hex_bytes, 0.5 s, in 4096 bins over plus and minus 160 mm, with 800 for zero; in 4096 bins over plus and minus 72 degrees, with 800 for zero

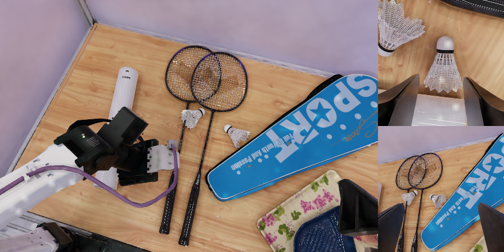R 270 364 38, 12 17 98, 92 36 -17, 87. L -127 657 138, 41 91 0, 3 -2 -100, 51. Camera 745, 0 93 37, 100 0 0

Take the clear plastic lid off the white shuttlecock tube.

8008008008008008000007A383CA39854884842674
